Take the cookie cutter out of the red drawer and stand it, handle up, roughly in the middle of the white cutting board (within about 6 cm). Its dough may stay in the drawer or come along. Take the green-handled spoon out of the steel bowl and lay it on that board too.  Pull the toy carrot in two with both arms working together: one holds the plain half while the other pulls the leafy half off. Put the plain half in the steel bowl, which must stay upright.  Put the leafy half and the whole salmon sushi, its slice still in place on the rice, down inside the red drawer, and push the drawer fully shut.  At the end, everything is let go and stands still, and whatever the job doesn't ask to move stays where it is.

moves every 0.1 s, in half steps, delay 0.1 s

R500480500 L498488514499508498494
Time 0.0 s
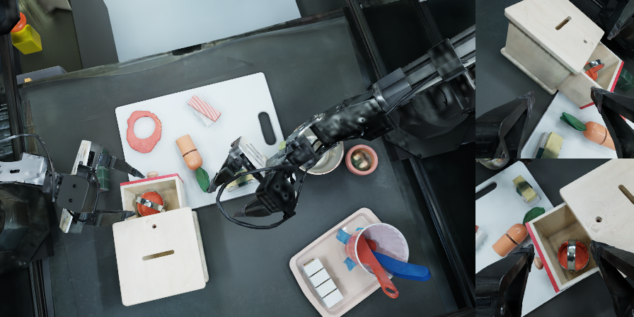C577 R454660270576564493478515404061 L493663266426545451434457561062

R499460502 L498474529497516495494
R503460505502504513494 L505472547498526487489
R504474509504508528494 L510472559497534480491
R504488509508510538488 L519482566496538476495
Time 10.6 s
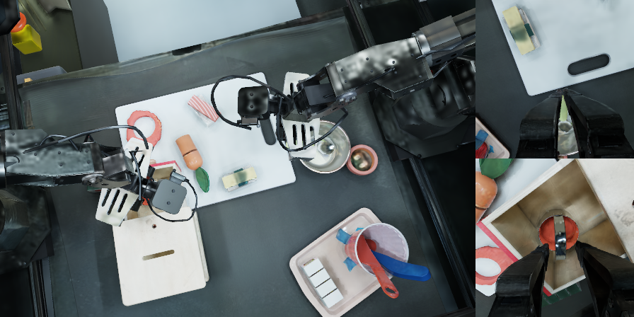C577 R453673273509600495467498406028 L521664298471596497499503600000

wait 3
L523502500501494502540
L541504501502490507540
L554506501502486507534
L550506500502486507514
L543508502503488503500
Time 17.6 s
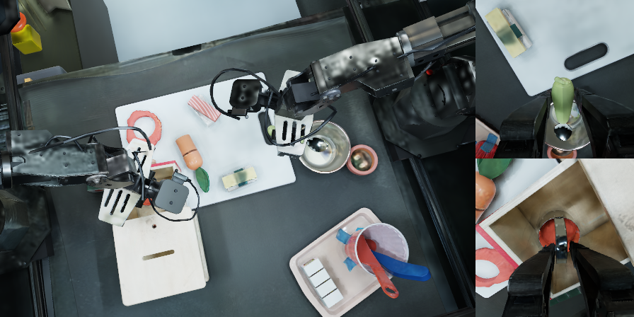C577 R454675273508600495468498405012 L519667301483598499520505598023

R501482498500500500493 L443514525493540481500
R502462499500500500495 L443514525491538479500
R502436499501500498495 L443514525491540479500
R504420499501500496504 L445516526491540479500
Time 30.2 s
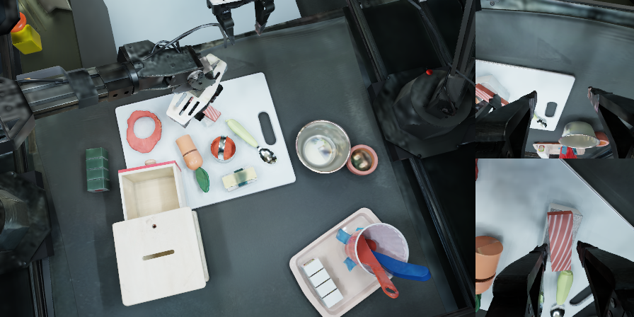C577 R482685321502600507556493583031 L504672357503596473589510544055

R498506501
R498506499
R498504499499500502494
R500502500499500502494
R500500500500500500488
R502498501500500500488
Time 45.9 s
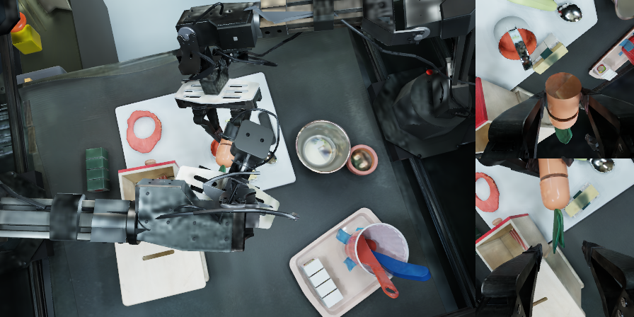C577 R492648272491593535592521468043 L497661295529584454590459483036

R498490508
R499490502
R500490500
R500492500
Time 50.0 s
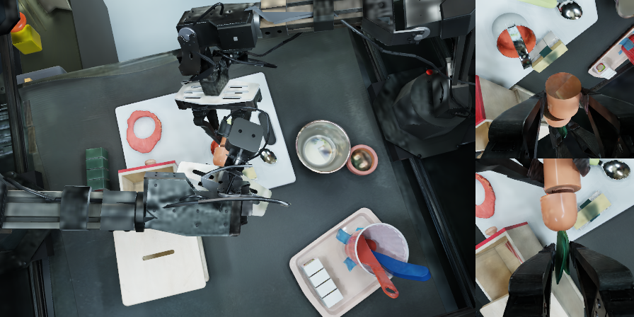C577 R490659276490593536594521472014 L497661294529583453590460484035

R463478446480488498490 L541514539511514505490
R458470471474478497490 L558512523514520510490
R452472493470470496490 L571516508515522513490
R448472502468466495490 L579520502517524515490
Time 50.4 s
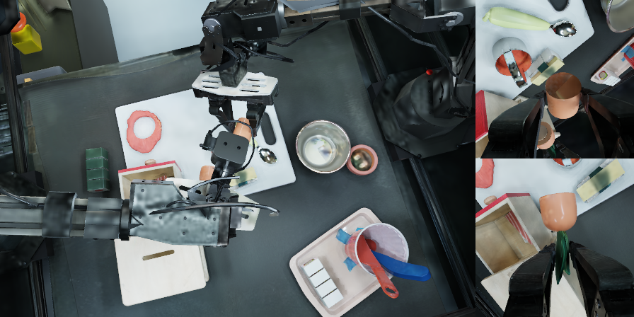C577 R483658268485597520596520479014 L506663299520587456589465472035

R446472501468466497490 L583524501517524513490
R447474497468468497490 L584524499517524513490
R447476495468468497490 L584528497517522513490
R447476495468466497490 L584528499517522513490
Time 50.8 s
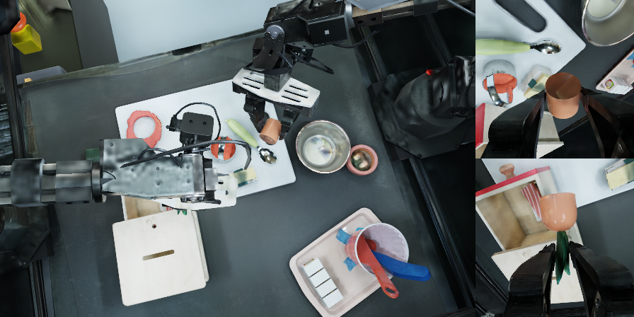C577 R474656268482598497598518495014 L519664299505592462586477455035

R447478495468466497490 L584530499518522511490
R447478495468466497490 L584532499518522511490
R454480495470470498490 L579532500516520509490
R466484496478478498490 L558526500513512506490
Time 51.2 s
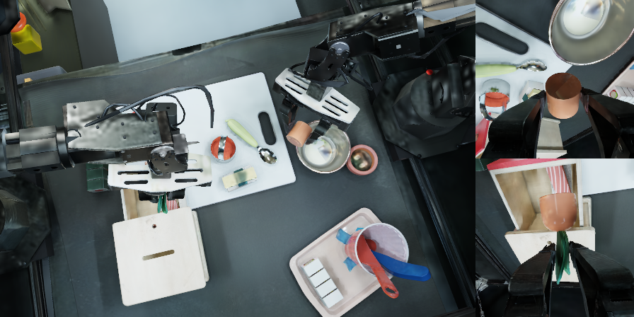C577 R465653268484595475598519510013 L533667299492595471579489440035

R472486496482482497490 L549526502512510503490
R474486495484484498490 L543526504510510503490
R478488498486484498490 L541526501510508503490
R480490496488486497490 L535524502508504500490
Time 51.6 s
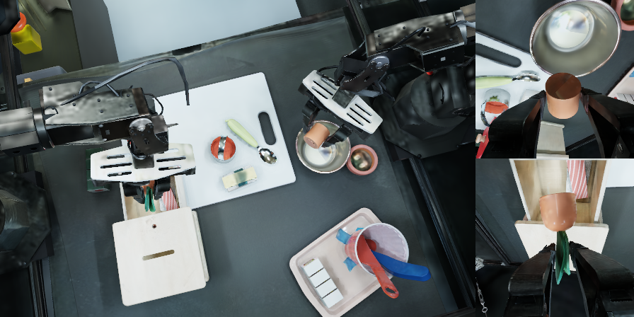C577 R460652267487592464596521518013 L540668299485596476574495433035

R482490497490490497490 L530524502506502500490
R488490499492492498490 L524522503507502498490
R490492497492492498490 L522520502507502498490
R490492499492492498490 L522522502507502498490
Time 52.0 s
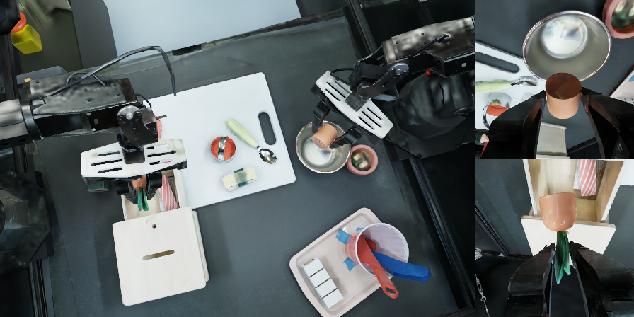C577 R458652267488590459595522522013 L543668299482596479572498431035

R488492499492492498490 L524522503507502498490
R489492501494492498490 L524522503507502498490
R494492500497494497490 L516520502505500495490
R496494499 L512520503504498495490
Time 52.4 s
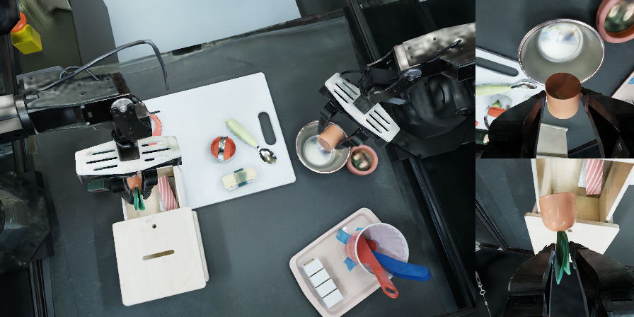C577 R456651267490589455594523525013 L546669298480596481570500429035

R498494499 L508520502504498495490
R500496500 L510520503504498495490
R500496500 L507518504504498495490
L508520502504496495490
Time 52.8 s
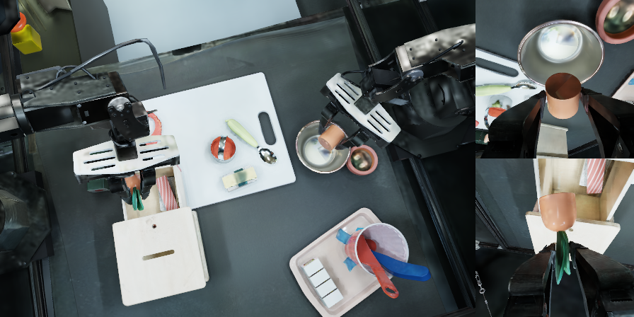C577 R456651267491589455594523525013 L546669299480596481570501429035

L506516502502498494490
L504510501
L502504501
hold
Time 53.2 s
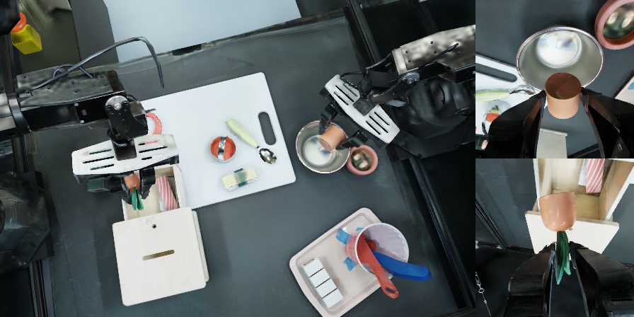C577 R456650267491589455594522525013 L546671299482597482571500429035

hold
hold
hold
R499530504 L498530499
R499558510 L495560496
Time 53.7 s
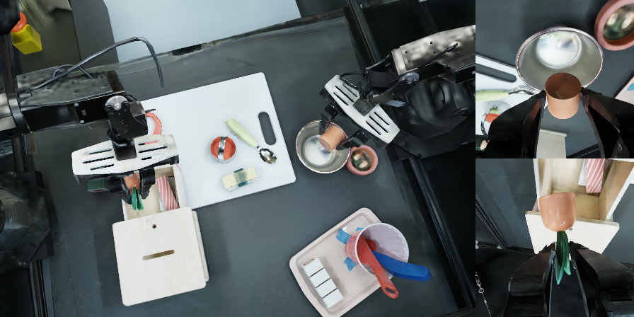C577 R456651267492589455594522525013 L547672299483597482571500430035

R499558510 L497556497
R498568506 L499552498
R496578501 L501552498
R496576501 L501548498
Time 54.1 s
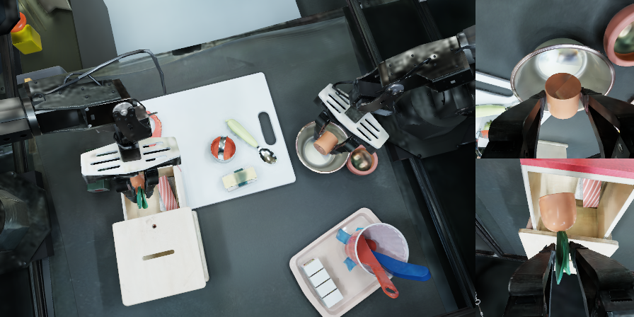C577 R456662269493589455595520525013 L546683299483597482571499430035

R494570498 L502538499
R494562498 L502528499
R495554496501500504490 L502520499
R495546495512502508490 L502512499
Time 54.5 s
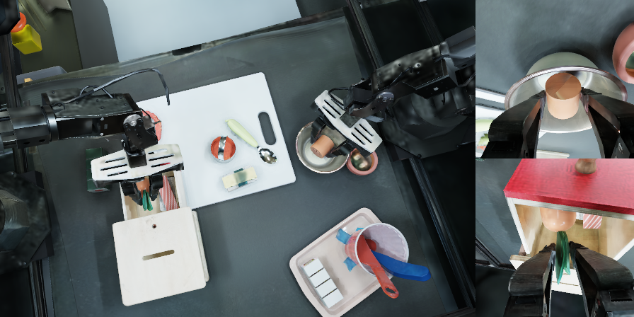C577 R455671269493589456594520526013 L546688299483597482571500429035

R496540493522506510490 L502506499
R497532489522508510490
R498528487521508508490
R498526493521506508490
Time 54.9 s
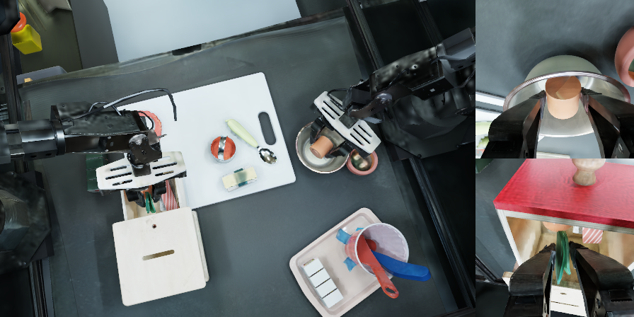C577 R456676268489594467594520526013 L546689299483597482571500429035

R496526493520506510490
R496524491518506509490
R496522491514506508490 L500498500502500501514
R496522493513506506490 L500500500500500500509
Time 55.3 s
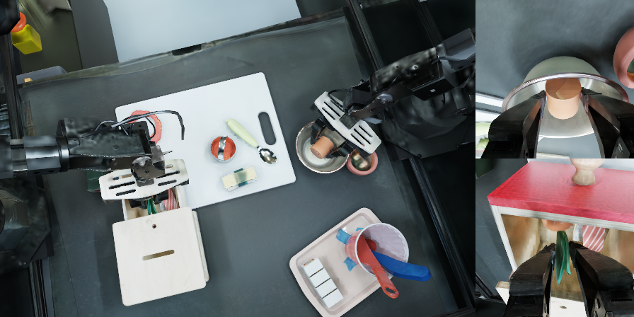C577 R456678267485597478594520526013 L546689299483597482571500430038

R493518494509504507490 L500500500500500500505
R495514496505502505490
R497512495
R497510495
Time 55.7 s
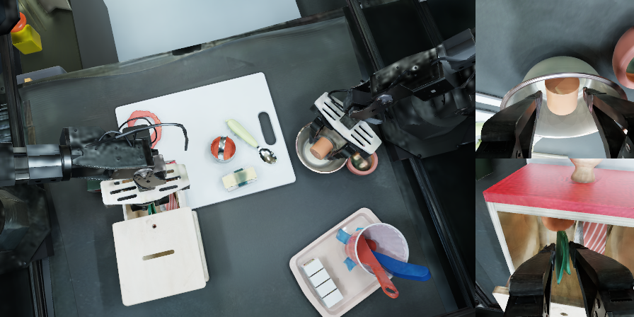C577 R455679267484597482594520526013 L546689298483597482571500430044

R495510495501502504514
R497506495499502502511
R499502498500500500508
hold
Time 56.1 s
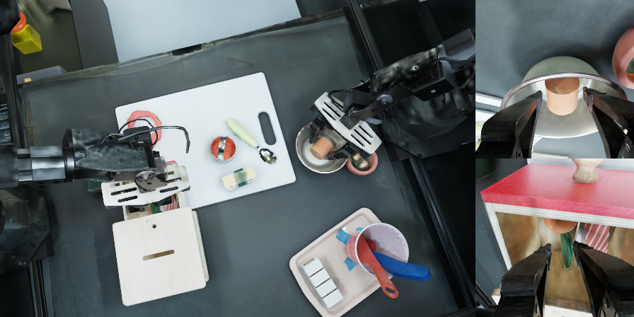C577 R455680266483597482594521526023 L546689298483597482571500430044

hold
hold
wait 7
R505462505 L506464508
R509424511 L515430515
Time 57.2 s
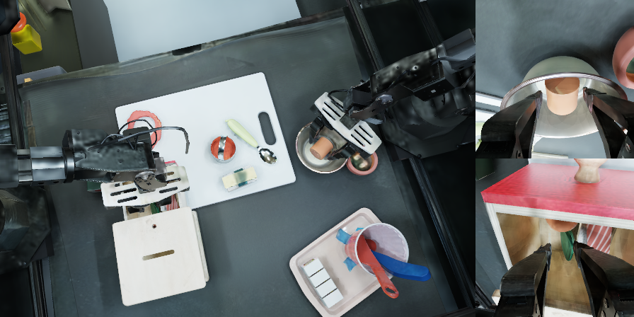C577 R454680266482597482594523526023 L547688299483597482571499430044

R518400518 L512414518
R520398524 L512418518
R511428551501502490477 L510422517
R504452574499502483477 L510420517
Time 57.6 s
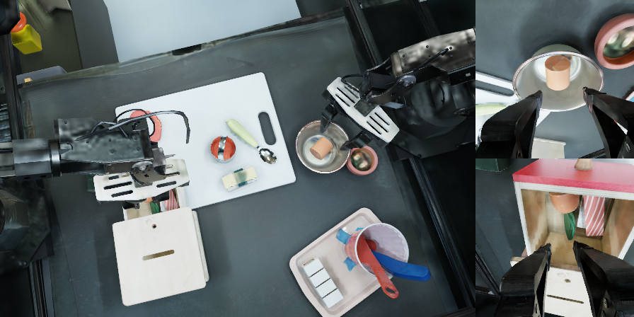C577 R456666269481596481594523524011 L550674301483597482572499430044

R499468585500502479489 L506426516
R498478589500500477500 L503448511
R498484587500502477500 L498464506
R492492587498504479500 L497474503
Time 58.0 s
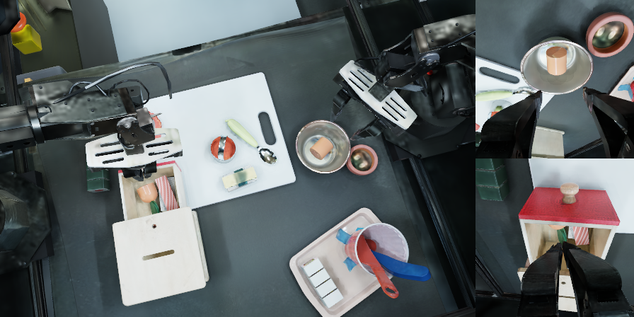C577 R455664283491597480597513522000 L552665303483597482572499430044

R492510581498504479500 L493482502
R491530576499502481500 L491490502
R492538564501500484500 L491492502
R495556538500500492500 L491494504
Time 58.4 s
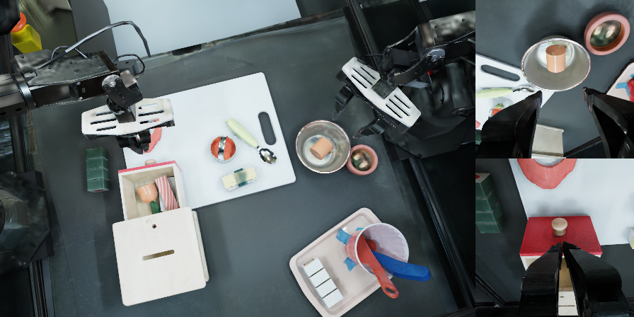C577 R453668295502598478598502519000 L552663303483597482572499430044

R499572516 L491494502
R502580501 L491492502
R508558473 L494494500
R514534444
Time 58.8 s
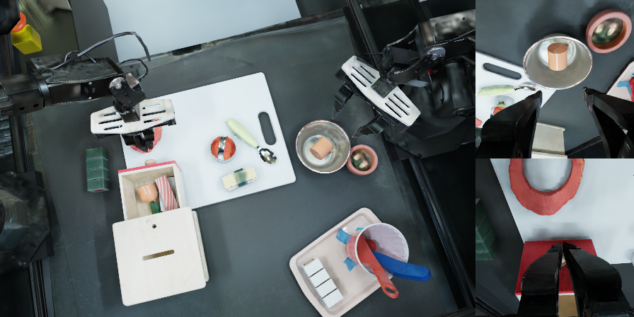C577 R453680296503598478598501521000 L552662304482597482571500430044

R515514448
R514504442
R517496434
R515492446
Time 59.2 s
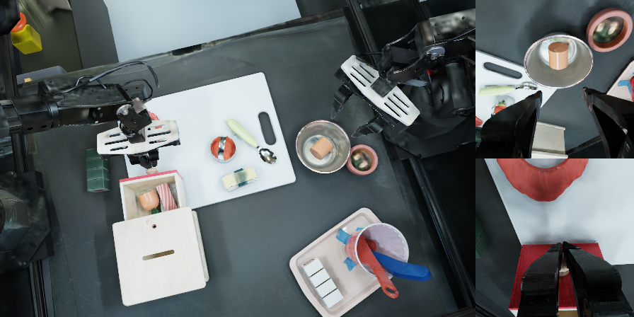C577 R454683286502598478598503521000 L551662304483597482571500430044

R518490445
R517490449
R516490451
R513490460
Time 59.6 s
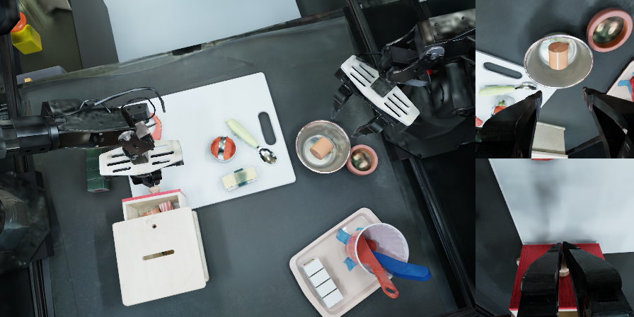C577 R456683276501598478598503520000 L551662304483597482571500430044

R511490468
R510490474
R509492476
R510490480
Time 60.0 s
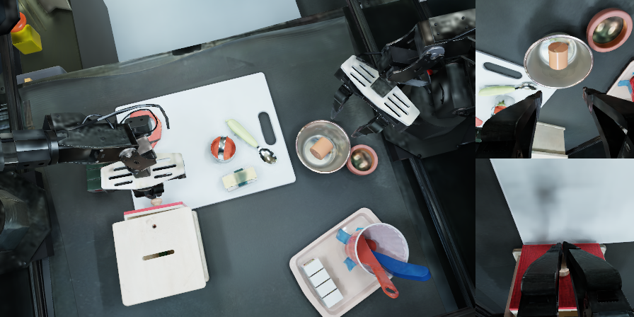C577 R457683271502598478598503520000 L551662304483597482571500430044

R509492484
R508492486
R509492484
R506492485
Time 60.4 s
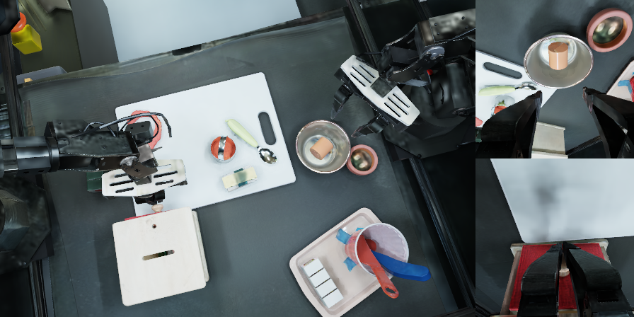C577 R458683269501598478598503520000 L551662304483597482571500430044

R508490488
R508490488
R507490491
R506490493
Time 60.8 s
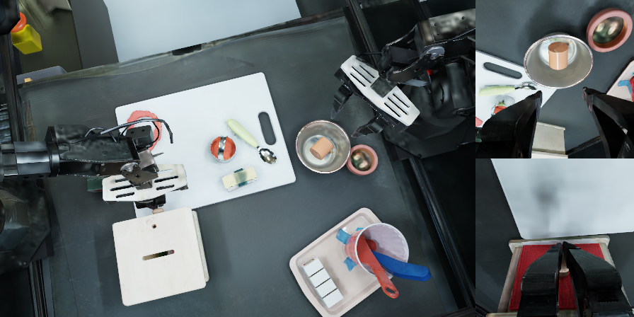C577 R458683267501598479598503520000 L551662304483597482571500430044

R505490495
R505492495
R503494497
R502496499
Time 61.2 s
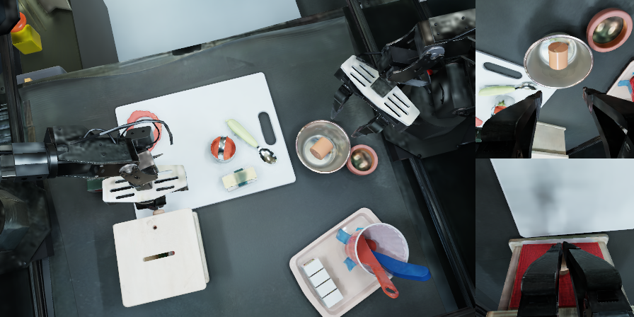C577 R459682267503598479598502520000 L551662304483597482571500430044

R501498498
hold
R497492518506500500500
R494486536512500501500
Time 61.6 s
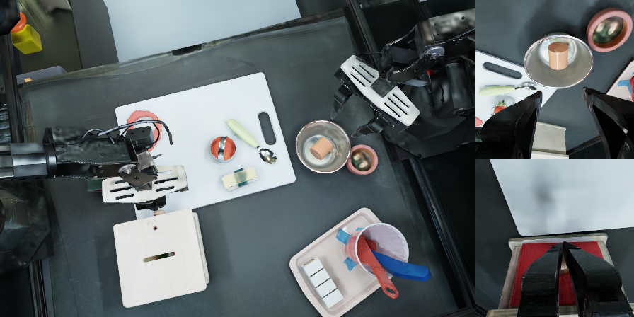C577 R459681267503598479598501520000 L551662304483597482571500430044

R491450545524500505540
R495416548532500505540
R500394546536500504530
R500390537536502504510
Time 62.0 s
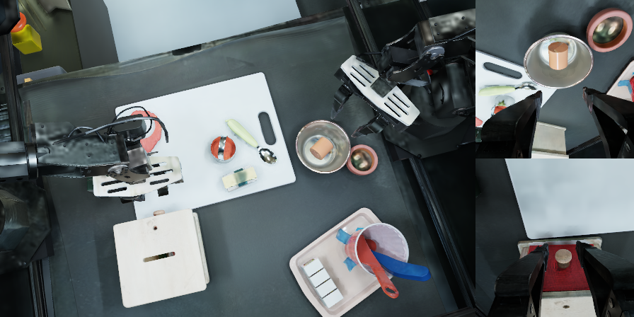C577 R457670273500600495598501520038 L551662304483597482571500430044

R502420530526502503500
R504448524518500503500
R505474518510498501500
R506486514
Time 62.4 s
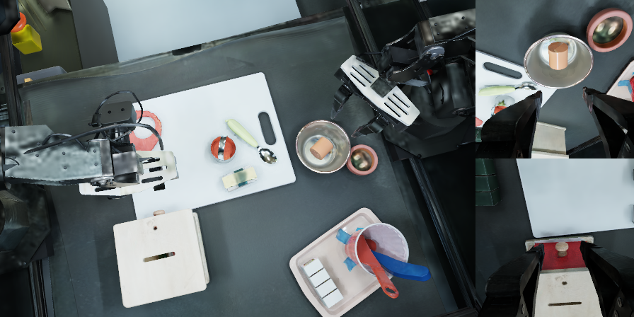C577 R456661275497600506598502519039 L551662304483597482571500430044

R507492512
R507494512
R507494510
R507494512
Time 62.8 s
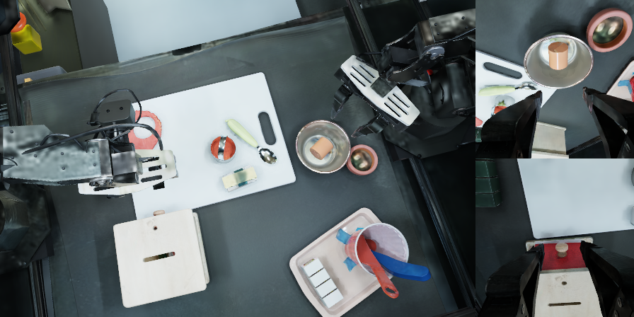C577 R457660275498600507598501519039 L551662304483597482571500430044

R504496507
R502500507
R501500504
R501500504
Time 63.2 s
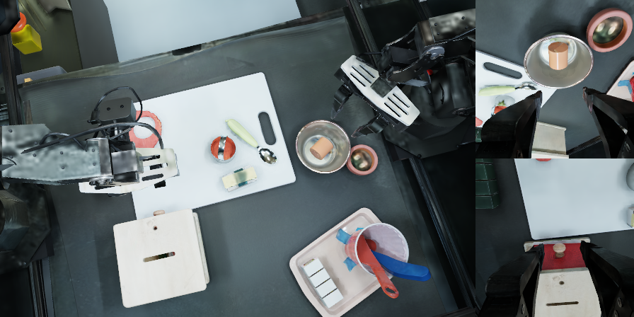C577 R457659276498600508598500519039 L551662304483597482571500430044

hold
hold
hold
hold
hold
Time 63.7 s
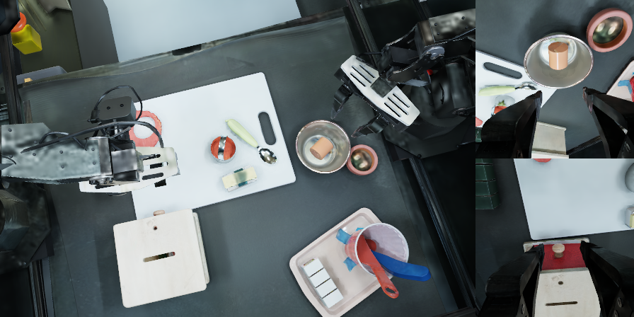C577 R457659276498600508598500520039 L551662304483597482571500430044

hold
hold
hold
hold
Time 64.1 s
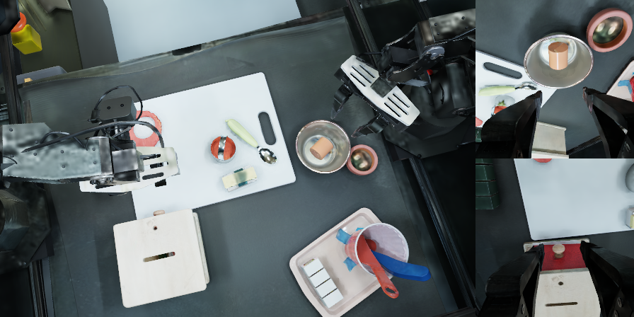C577 R457659276498600508598500520039 L551662304483597482571500430044

hold
hold
hold
hold
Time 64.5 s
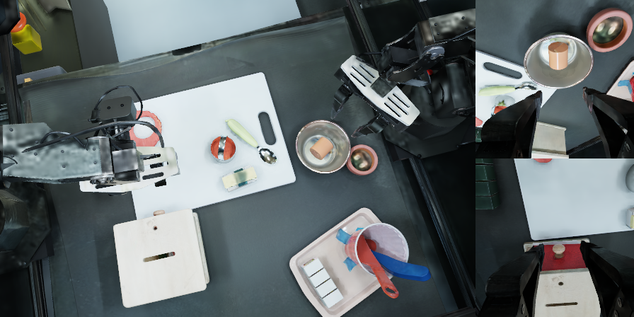C577 R457659276498600508598500520039 L551662304483597482571500430044

done
